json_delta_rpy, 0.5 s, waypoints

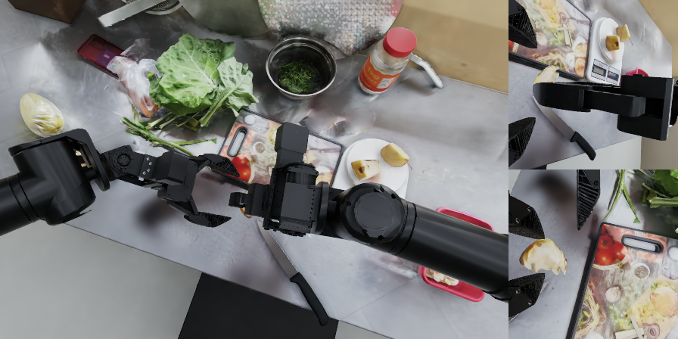R 350 146 117, 7 32 -95, 18 -94 -30, 46. L 354 176 127, 15 -79 -59, -99 -14 -6, 88. Camera 234 96 771, 28 9 -95, 32 -95 0

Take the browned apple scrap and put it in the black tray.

{"right": {"rotation": {"roll": -0.1, "pitch": 0.0, "yaw": -0.1}, "grip": 0.42}, "left": {"position": {"x": 2.4, "y": -38.1, "z": -23.5}, "rotation": {"roll": -0.4, "pitch": 0.1, "yaw": -0.2}}}
